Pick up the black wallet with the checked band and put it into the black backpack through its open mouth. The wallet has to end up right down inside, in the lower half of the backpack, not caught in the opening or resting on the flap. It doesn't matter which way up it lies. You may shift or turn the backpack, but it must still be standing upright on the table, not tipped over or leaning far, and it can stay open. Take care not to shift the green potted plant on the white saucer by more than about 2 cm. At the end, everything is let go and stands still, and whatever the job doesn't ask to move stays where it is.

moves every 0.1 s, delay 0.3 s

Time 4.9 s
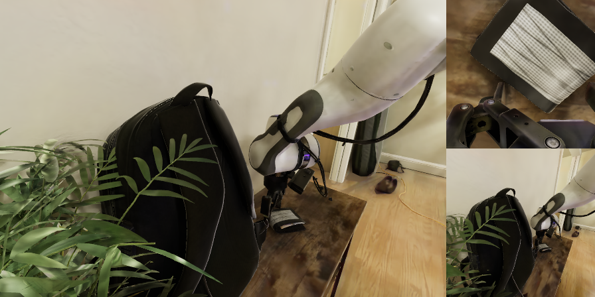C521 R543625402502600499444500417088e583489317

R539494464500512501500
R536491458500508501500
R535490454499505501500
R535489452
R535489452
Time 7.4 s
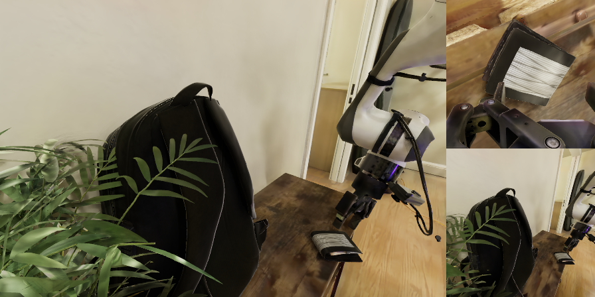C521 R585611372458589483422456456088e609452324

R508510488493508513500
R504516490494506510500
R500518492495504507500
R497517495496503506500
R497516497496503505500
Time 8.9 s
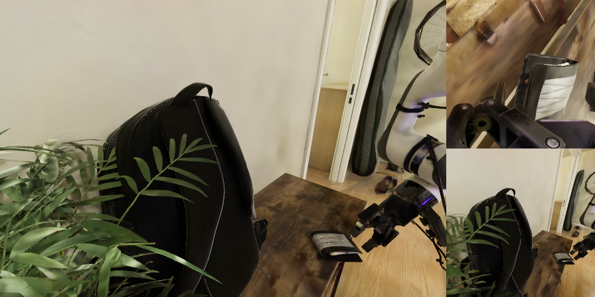C521 R593619368428568482435426483088e622464340

R498500496
R500500497
R502500498
R502500498
R502500498
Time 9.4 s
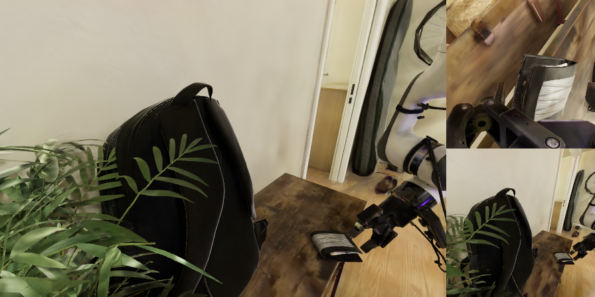C521 R592619367427566482436425484088e622464341

R501500497
R501500497
R501500497
R502500498
R502500498
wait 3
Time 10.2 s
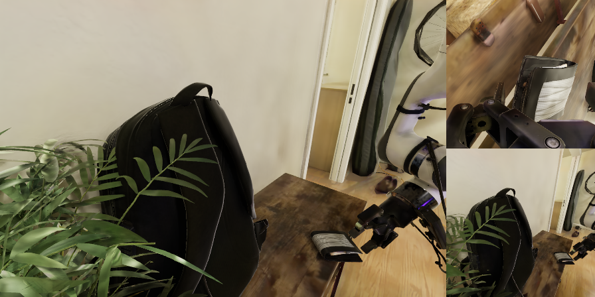C521 R592619367427566482436425484088e623464341

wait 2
R494503500
R488507499
R483512498
R480515499
R478519501
R478521503
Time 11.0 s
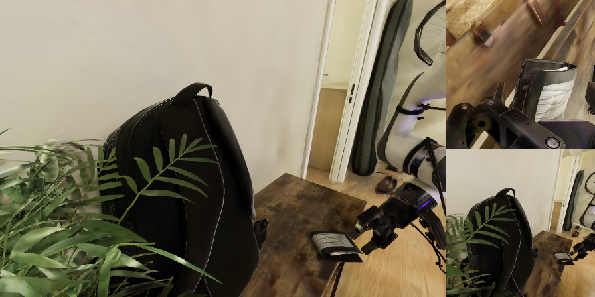C521 R591620366428566481436425484088e623465341

R483519505
R488516506
R493508508501503499482
R496501508501503500482
R496494508501503500467
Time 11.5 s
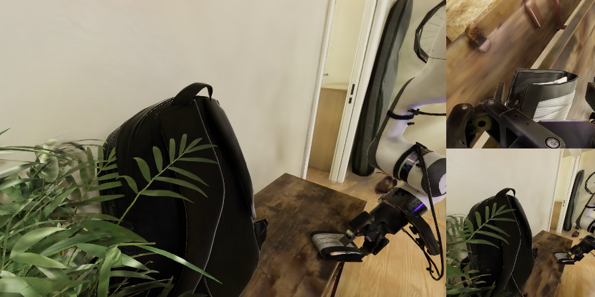C521 R585623364428566480436425483088e620467341

R496488508501503500477
R496482508501503500469
R496478506500503500478
R497476503500503500466
R498476500499502499471
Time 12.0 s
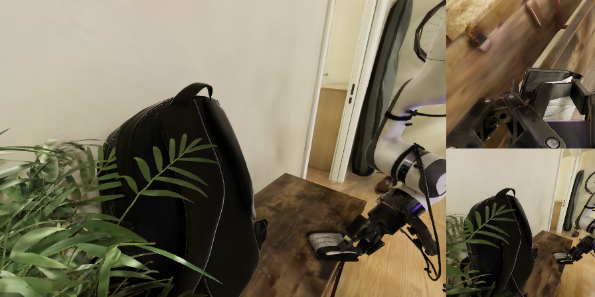C521 R585623364428567480436425483055e620467341

R495476499498502499460
R492474499498502498460
R481468505498501498463
R471462510499501498466
R477470508499501497469
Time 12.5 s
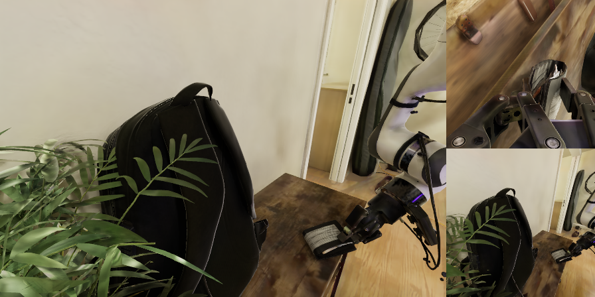C521 R583615366427566482437425483036e621460338

R486480505499501497472
R494488500498501499472
R500494499498501499472
R502496499
R502496500
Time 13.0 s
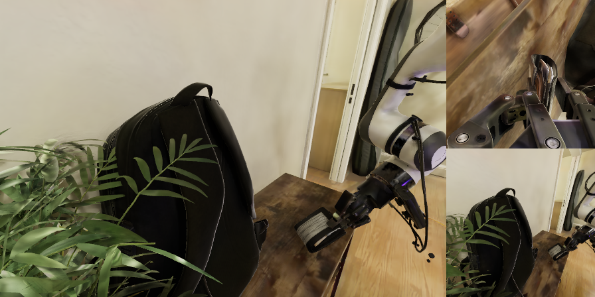C521 R575606369428567482436426482028e619454333

R500495501
R499495501
R498496500
R498497499
R498499498
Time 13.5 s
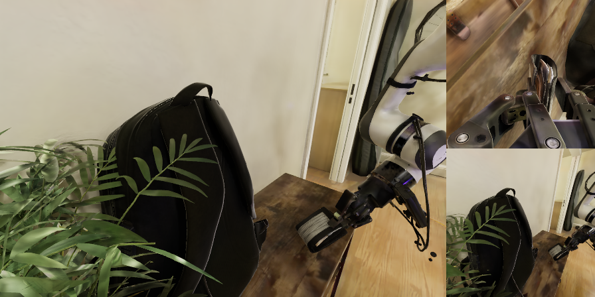C521 R575605369428567482435426484028e619453332

hold
hold
hold
hold
hold
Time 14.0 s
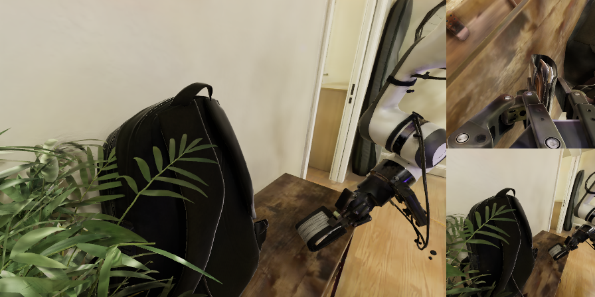C521 R575605369429568482434426484028e619452331

R492480503499503499490
R485459506498505497490
R479440508498508495490
R477427508498509493490
R478422507499510491490
R481420506498510490490
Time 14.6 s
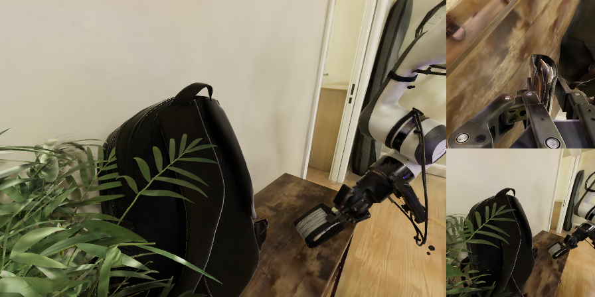C521 R572600370428567482434426487028e619449328

R483421507498511490490
R485421508498511490490
R486422510498512491490
R486423511498512491490
R485423512498513491490
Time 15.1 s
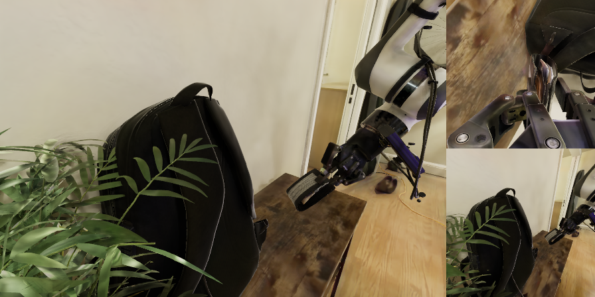C521 R563572374433573487426433498028e625433311

R484423513499513491490
R482423514499513491490
R480422517499513491490
R478423518499513492490
R476424517498512492490
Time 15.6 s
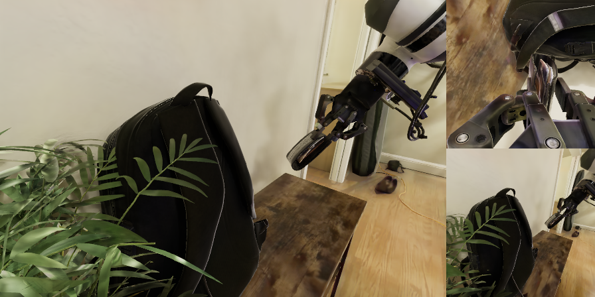C521 R557543377441581491419442511028e636424295

R472428513497511493490
R469432510497511493490
R463439505497510493490
R459445501497510492490
R453452496497509492490
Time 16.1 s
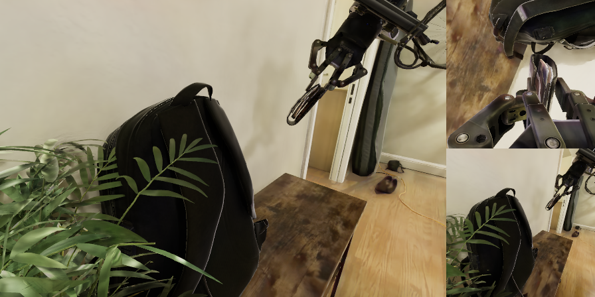C521 R550515380450586498416452525028e643421287

R449456492497509493490
R447466490497508493490
R447475490497508494490
R451483492498506494490
R451489491498505495490
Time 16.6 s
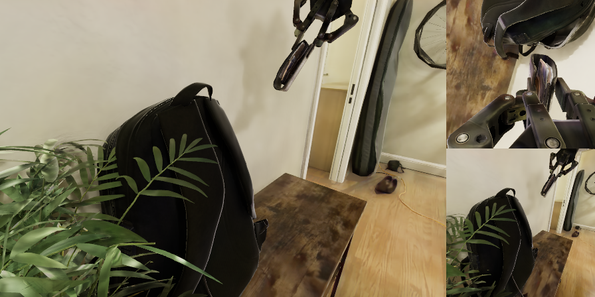C521 R538494377458591500416461537028e642421285

R450491488498505495490
R448492486498505495490
R446493483498505496490
R445494481498505496490
R445496480498504496490
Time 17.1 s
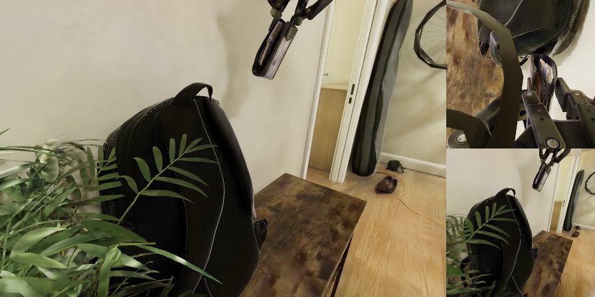C521 R524488369464593501417467545028e636422287

R455498486499503497490
R454498486499503497490
R453498485498503497490
R450497482498504496490
R455498485498503497490
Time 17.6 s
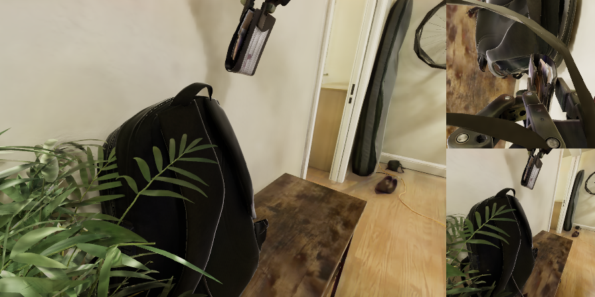C521 R510485360468595502418472551028e629424289

R457499487499502497490
R461500490499502498490
R464499491
R467500492499501499490
R470500493499501499490
